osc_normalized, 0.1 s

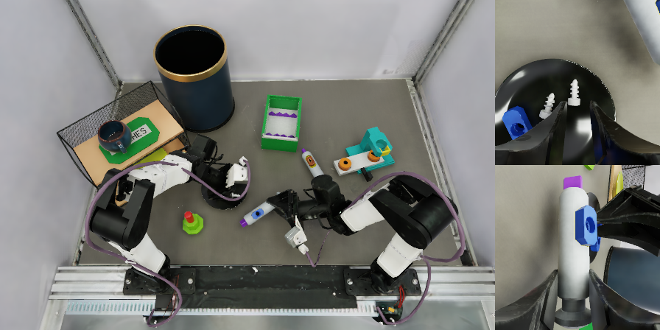R 208 -11 52, -2 94 -34, 28 33 90, 32. L 258 113 38, -2 -69 -73, -100 1 2, 27. Camera -157 31 965, 48 3 -87, 1 -100 -3

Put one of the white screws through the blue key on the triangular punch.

[0.000, 0.000, 0.000, 0.000, 0.000, 0.000, 1.00, 0.002, 0.002, -0.010, 0.000, -0.001, -0.007, 0.39]
